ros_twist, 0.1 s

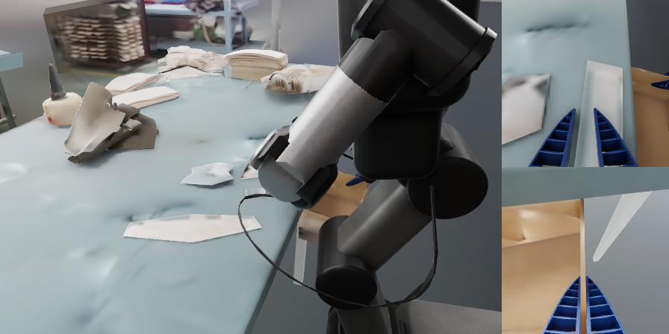R -26 -388 -86, 60 -26 -76, -35 -93 5, 5. L 174 -258 12, 1 -85 -53, -100 -3 3, 25. Camera 113 769 603, 15 -86 -49, -99 -17 0

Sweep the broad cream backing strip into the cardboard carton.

right_twist: {linear: {x: 0.010, y: -0.013, z: 0.009}, angular: {x: 0.00, y: 0.00, z: 0.00}}
right_gripper: {position: 0.000}
left_twist: {linear: {x: 0.000, y: -0.005, z: -0.006}, angular: {x: 0.00, y: 0.00, z: 0.00}}
left_gripper: {position: 0.024}
